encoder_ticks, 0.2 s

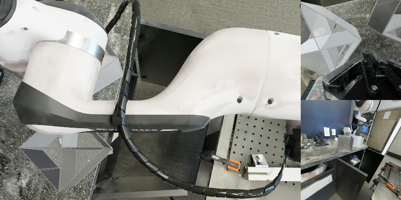R joints 10 53 -6 -44 5 105 14, 810 102 574, 12 2 -99, 13 99 4, 10. Camera 533 205 1208, 6 -20 -98, -96 -30 0
2159,2655,1981,1549,2106,3240,2203,10

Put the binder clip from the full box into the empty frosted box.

2194,2603,1974,1477,2110,3262,2319,0
